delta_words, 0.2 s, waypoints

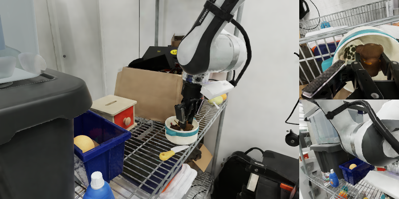R 139 314 585, -6 100 6, -73 -1 -68, 35. Camera 377, 1 35 94, 100 -2 0

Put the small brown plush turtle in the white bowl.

R left 2 up 7 near 5 tipnear 1 cw 1 tipleft 1 close 35
